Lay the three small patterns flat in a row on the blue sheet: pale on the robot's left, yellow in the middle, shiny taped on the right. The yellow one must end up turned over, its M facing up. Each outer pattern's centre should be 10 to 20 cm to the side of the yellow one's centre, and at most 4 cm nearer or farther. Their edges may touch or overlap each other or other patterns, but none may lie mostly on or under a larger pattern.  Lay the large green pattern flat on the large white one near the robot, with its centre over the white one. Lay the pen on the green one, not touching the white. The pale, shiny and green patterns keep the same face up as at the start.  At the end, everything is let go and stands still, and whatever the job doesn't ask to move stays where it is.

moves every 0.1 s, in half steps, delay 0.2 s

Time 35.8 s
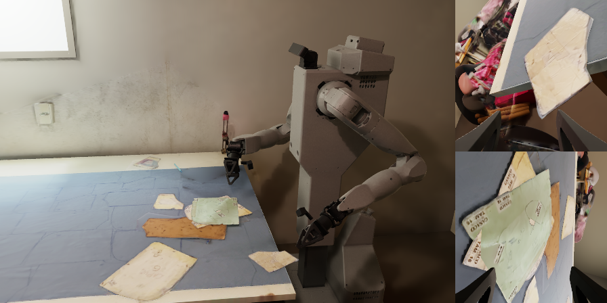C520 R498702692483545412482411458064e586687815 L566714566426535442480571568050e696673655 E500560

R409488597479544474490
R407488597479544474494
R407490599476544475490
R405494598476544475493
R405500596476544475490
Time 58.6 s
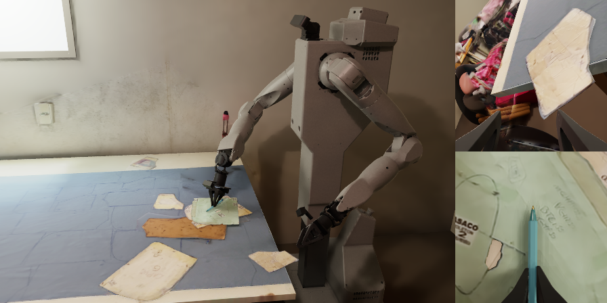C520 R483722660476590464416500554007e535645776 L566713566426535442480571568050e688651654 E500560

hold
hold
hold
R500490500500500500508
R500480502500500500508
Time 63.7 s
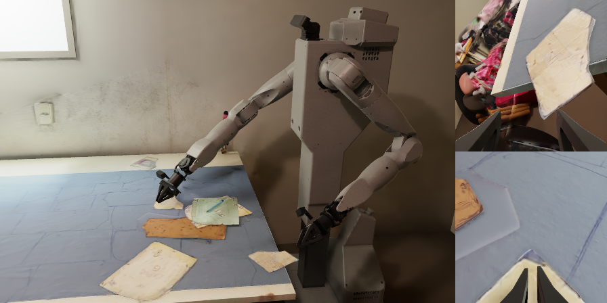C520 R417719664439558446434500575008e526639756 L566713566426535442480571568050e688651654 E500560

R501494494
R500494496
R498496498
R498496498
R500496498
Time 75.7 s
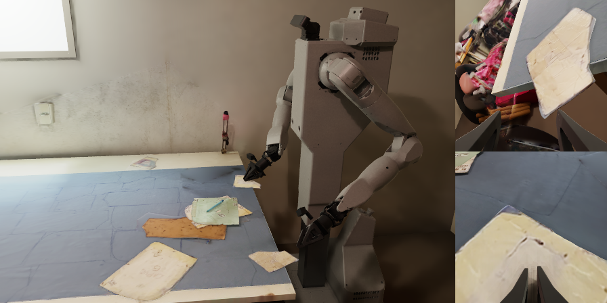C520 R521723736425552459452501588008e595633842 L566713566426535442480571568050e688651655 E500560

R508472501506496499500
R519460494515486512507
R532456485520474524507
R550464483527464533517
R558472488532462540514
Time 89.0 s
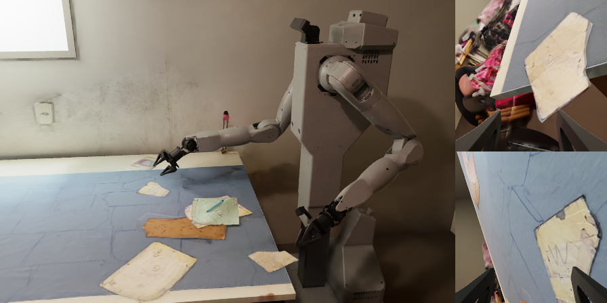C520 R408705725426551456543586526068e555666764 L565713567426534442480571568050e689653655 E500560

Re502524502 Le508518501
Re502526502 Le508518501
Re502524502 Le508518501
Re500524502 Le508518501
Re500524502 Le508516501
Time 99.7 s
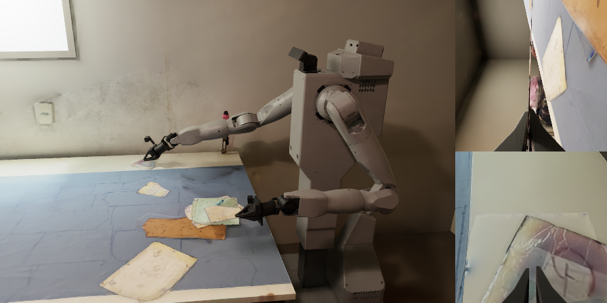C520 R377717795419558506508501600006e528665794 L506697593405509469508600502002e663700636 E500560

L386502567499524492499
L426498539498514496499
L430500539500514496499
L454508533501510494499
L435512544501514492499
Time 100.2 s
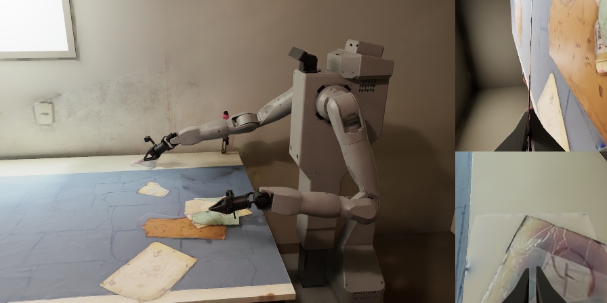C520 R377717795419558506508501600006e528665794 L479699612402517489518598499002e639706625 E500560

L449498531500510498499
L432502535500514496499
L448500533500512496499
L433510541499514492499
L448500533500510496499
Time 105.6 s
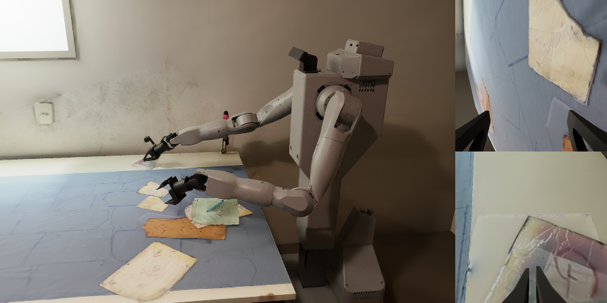C520 R377717794419558506508501600006e528665794 L424706655420552530549586482070e575698625 E500560

R511552495 L598478468534478487500
R515560494 L618480464538474484508
R521570494 L628486469540474482508
R525560493 L623490475540476482508
R527552493501498494500 L582498488525486489500e569520511
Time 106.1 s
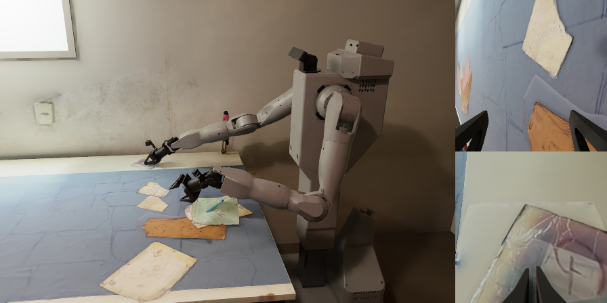C520 R378723795418557506508501600006e528666792 L441700646420552530557582509073e588704626 E500560

R535560492501496492500 L582502482525484489500e571516513
R551558489499490490500 L598500470532478485500
R547558489499490488500 L575498472525482491500
R555558494499490488500 L584516481525484489500
R569554495501490486500 L605512479536478484507
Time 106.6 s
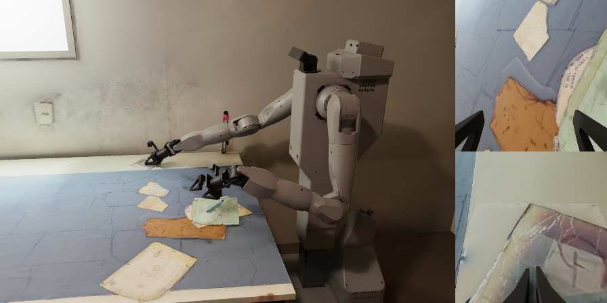C520 R379723794414551503504501600006e532669795 L467696638421553530561566544081e610709632 E500560

R585556493501486488500 L629498463544470482507
R591556495499486488500 L631514459542472480507e609500552
R591554497501486486500 L626516471542474482500e604494547
R590552501501486486500 L616514472538476482500
R589552499501486488500e567524547 L612512471536476484500
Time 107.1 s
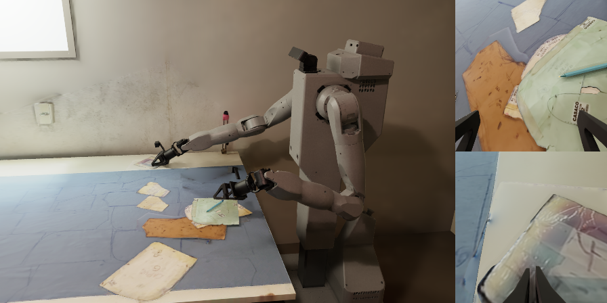C520 R391723791415552495494500600006e543673807 L493696629422554531555537574089e631710643 E500560

R588550501501488490500e568524543 L602512470534478485500
R589550497503490490500 L595512476532480485500e575482534
R589548497503490488500 L570510483523484488500e561484512
R586546501501490488500 L552510485513490491500
R586546503501490488500 L525508491504494496500
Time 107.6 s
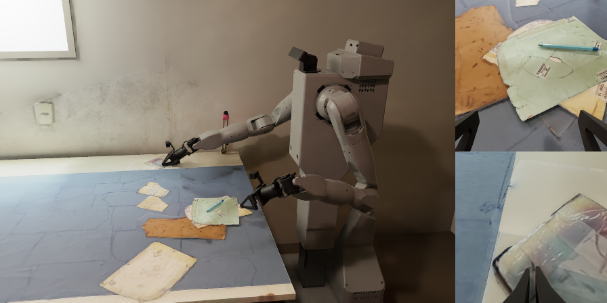C520 R404723790416552487485500599005e555675818 L517698623423554534544506590090e648707654 E500560

R586544503503490488500 L504502498
R584544503503490490500 Le510500485
R582542503501492490500 Le512500479
R566542503501494490500
R552542501501496490500e533506513 L502504496
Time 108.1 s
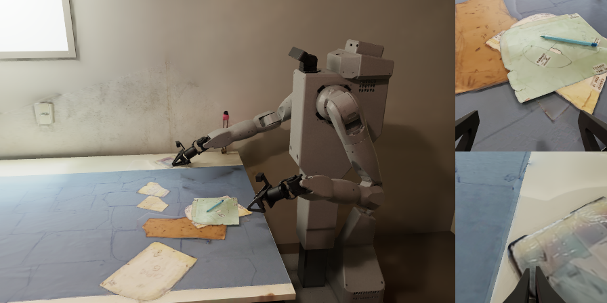C520 R421723789417553480476499597005e567672829 L523698621423554533539499592090e654705654 E500560

R536542500501498490500e520510502
R528544499501498490500
R523542496503498490500
R523540496503498490500
R523540496501500490500
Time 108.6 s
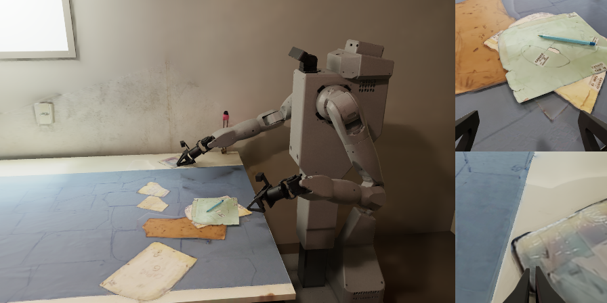C520 R426723790418553478474500597005e572671832 L523699621423555533539500592090e655704652 E500560

R523540496501500490500
R523542496503498490500
R522540498503498490500
R523538496501500490500
R518530498501500490500
R514520497501498490500
R504500504501502490500
R491480513501506492500
R462472538500524496500
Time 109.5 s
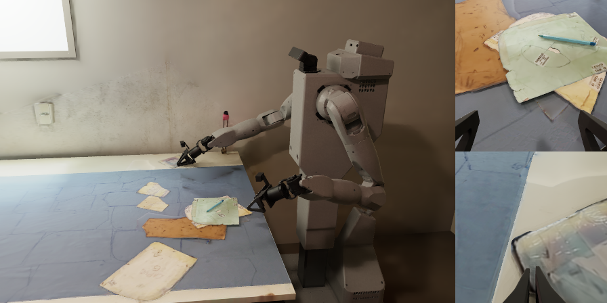C520 R426723790419555478474499597005e572671832 L523699621423555533539500592090e655704652 E500560

R433466563500540502500
R431484561498540504500
R439498542495534506500
R470522519496520504500e480534456
R492538501496508502500
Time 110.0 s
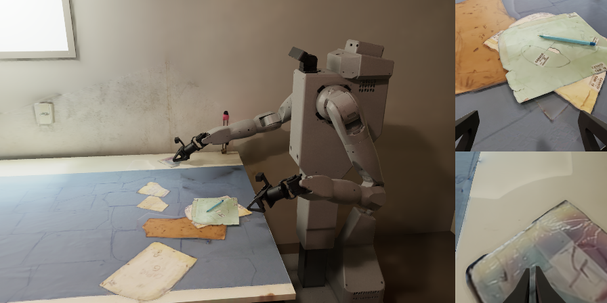C520 R417721803419558500498498600005e567674827 L523699621423555533539500592090e655704652 E500560

R511548495
R519546496
R531544495498502496500
R541542490501504494500
R558542488501504492500
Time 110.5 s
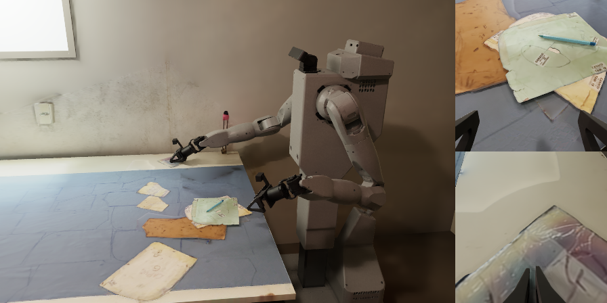C520 R414723804416554504505500600005e566678822 L523699621423555533539500592090e655704652 E500560

R570542489499504490500
R579540496497506490500
R583540499499506490500
R584538501499506492500
R586536503499506492500e567512517
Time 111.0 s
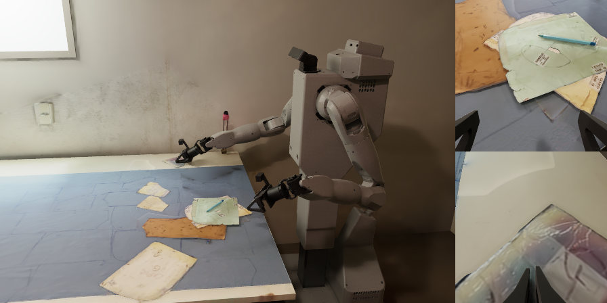C520 R424723802416553508510500600005e574679825 L523699621423555533539500592090e655704652 E500560

R586536503499506490500e567512513
R584536501499506490500
R583536499499506492500
R582534501497508492500
R582534503499508492500
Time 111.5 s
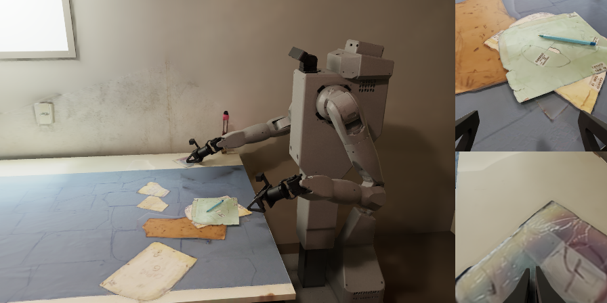C520 R440723803416553513515500599005e588680830 L523699621423555533539500592090e655704652 E500560

R582532503499508492500
R580532502499508492500
R576532502497508492500
R560532500497506492500e546506499
R548530501497504492500e539510496
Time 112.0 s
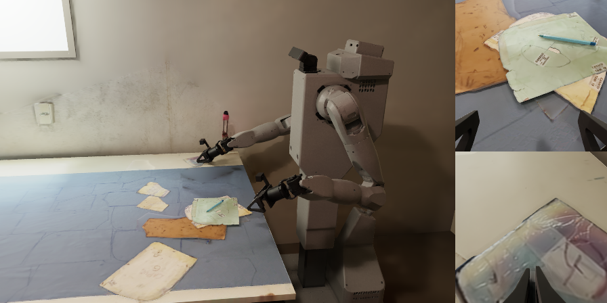C520 R454723804417553518521500598005e599678834 L523699621423555533539500592090e655704652 E500560

R532530499499502492500
R523530496499500494500
R516530498499500494500
R516530498499502494500
R516530498497502492500
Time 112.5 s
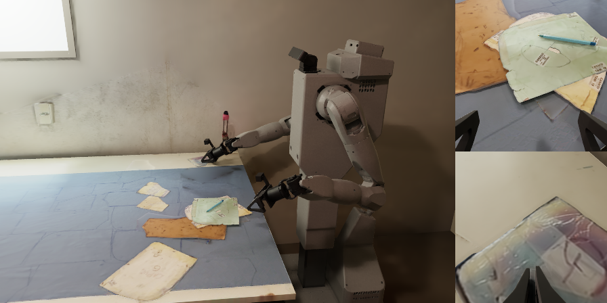C520 R461723805418554520524500597005e605678834 L523699621423555533539500592090e655704652 E500560

R514528497497500492500
R516530498499500492500
R516530498499500492500
R521530496497500492500
R527528495497500492500
R539528494499500492500
R549528493499500494500
R557530492497500494500
R563528495497500492500e550498501
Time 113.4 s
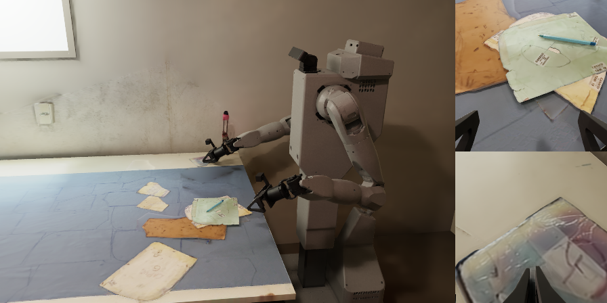C520 R463723805418554520524500597005e607678834 L523699621423555533539500592090e655704652 E500560

R567528495499500492500e554498500
R569528495499500494500
R571528495497500494500
R573526498497500492500
R572526502499500492500e560490500
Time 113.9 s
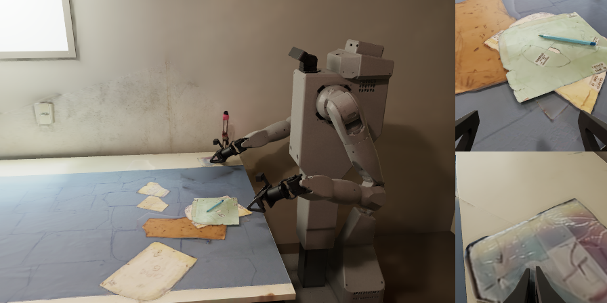C520 R475723804418553519523500597005e618675836 L523699621423555533539500592090e655704652 E500560

R572526504499502492500e563492495
R574526504497504494500
R574524504497502494500
R574524506499502494500
R574524506499502494500e563486491
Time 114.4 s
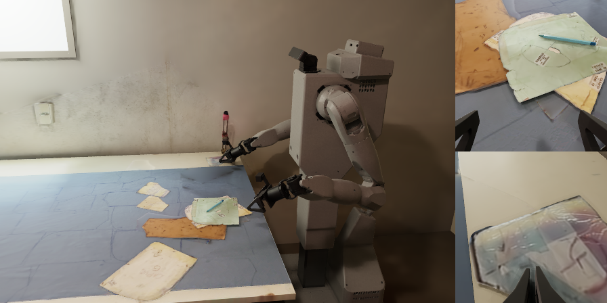C520 R489723804418554519523500597005e630671837 L524699621423555533539500592090e656704652 E500560

R572522508499502494500e566490485
R572522508497504494500
R570522505497504494500
R570522507499504494500
R567522509499504494500e568496469
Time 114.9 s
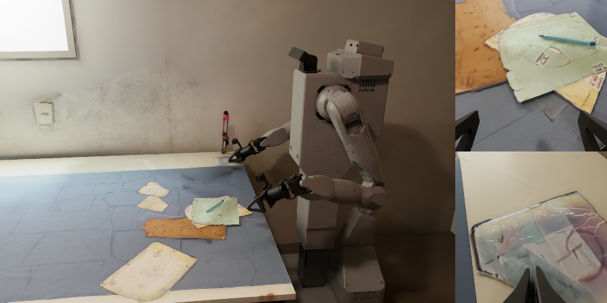C520 R501723806418554520523500597005e643667836 L524699621423555533539500592090e656704652 E500560

R565522509499504494500e571502459
R553520508497506494500
R542520502497504494500
R526522503497502494500e522506480
R516520504499502494500e514512483
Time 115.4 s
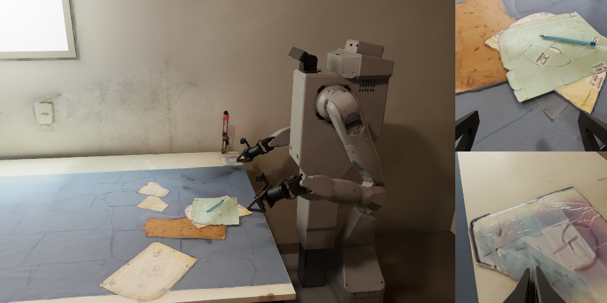C520 R513723807418554521525500597005e656664831 L524699621423555533539500592090e656704652 E500560

R512520503499504494500
R512520503499502494500
R510520503499502494500
R510520503499502494500
R510520503499502494500
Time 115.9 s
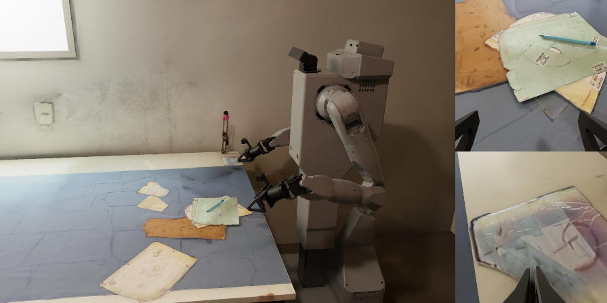C520 R515723807419554521525500597005e659664829 L524699621423555533539500592090e656704652 E500560

R510520503499502494500
R510512503499502494500
R508506503499502494500
R506492503e517516476
R502478504500500498500e522520468
R509462507514496501508
R519454512528490503508
R534454518544482503518e538458506
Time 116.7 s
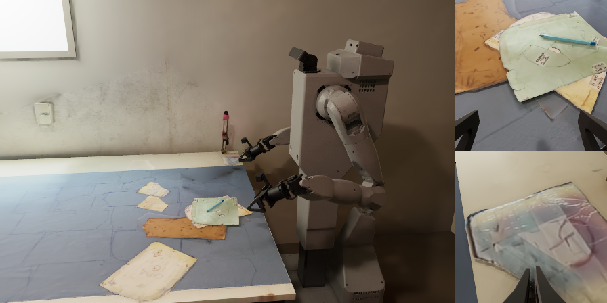C520 R517723808421558522525498597007e662665826 L524699621423555533539500592090e656704652 E500560

R546460523554478502514e577496436
R554478522554480500518
R562488523558480500512e613552313
R561486531570476502517e607552294
R567488533578474500511e598548277
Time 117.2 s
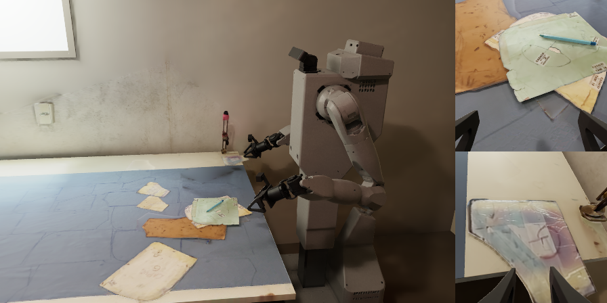C520 R524715810417550526511468594030e671661821 L524699621423555533539500592090e656704653 E500560

R565498529573476498509e583550274
R562504525567478497500e569542292
R554508522555484496500e550534330
R542510517541488494500e534526369
R531512511527494495500e522518410
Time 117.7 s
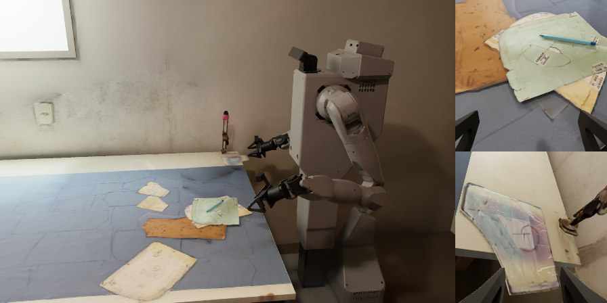C520 R530711813412538529502442582049e684667798 L524699621423555533539500592090e656704653 E500560

R515506508512500499500e509512451
R502500504
R492492503
R492490503
R492490503
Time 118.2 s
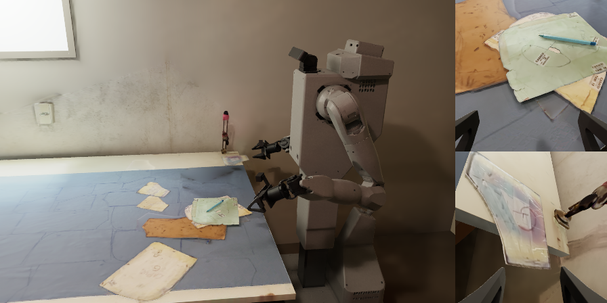C520 R537714815413536532497429570049e689669781 L524699621423555533539500592090e656704652 E500560

R496496502
hold
hold
hold
R500504502508498501500
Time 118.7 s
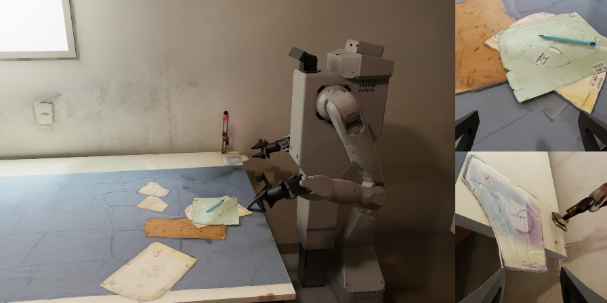C520 R536713816412535532497429570049e688669781 L524699621423555533539500592090e656704652 E500560

R498510502516496502500
R498520500532494501500e492524461
R500530498542492502500e490532447
R500532500546496505500
R500538498548494503500
R498536502552492504500e484526482
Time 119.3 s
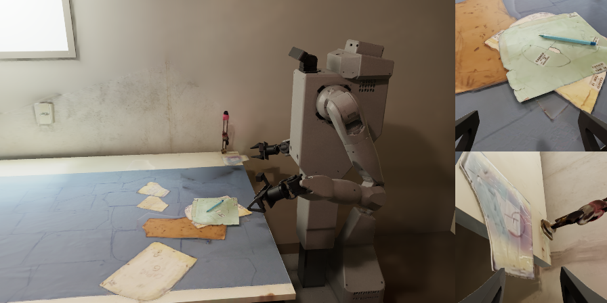C520 R534714816409523535498413550049e687673777 L524699621423555533539500592090e656704653 E500560

R497534506554492504500e480532476
R490532503544494505500
R484532500534494502500
R471522511522496500493e467538492
R458514518512498501493e459544488
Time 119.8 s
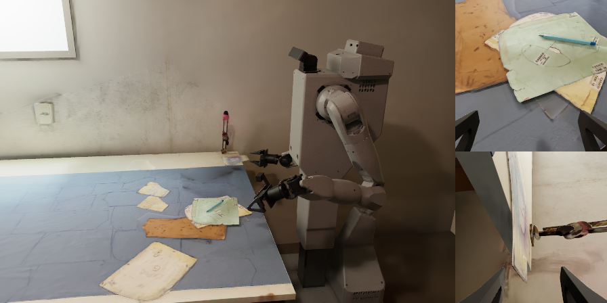C520 R534721816406504535499400509049e682678774 L524699621423555533539500592090e656704653 E500560

R454508515504500502492
R457510505
R467506507500500500495
R475508507e475524485
R481506506e482522480
